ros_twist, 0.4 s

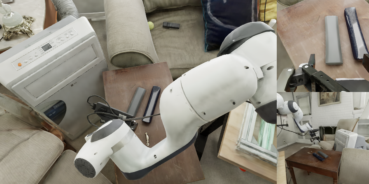R 545 309 135, 8 -72 -68, -100 -8 -3, 80. Camera 378 522 890, 19 -41 -89, -90 -43 0

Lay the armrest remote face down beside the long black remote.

twist: {linear: {x: 0.001, y: -0.001, z: -0.002}, angular: {x: 0.00, y: 0.00, z: 0.01}}
gripper: {position: 0.080}
